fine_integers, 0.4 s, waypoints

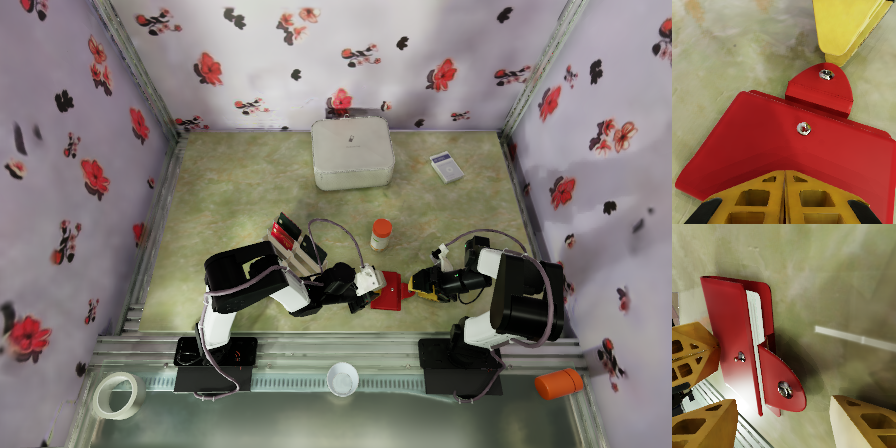R 162 -213 30, 5 74 -67, -7 -67 -74, 46. L 166 -107 24, 26 -82 -50, -95 -30 -1, 0. Camera -182 1 977, 50 1 -87, 1 -100 0
16193,-21316,3034,-23067,1036,-202,4553,16646,-10652,2423,18562,-13729,10764,0

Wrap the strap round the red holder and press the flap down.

16529,-19246,3704,-23075,932,-180,4489,16534,-10365,1949,18749,-13873,10531,0
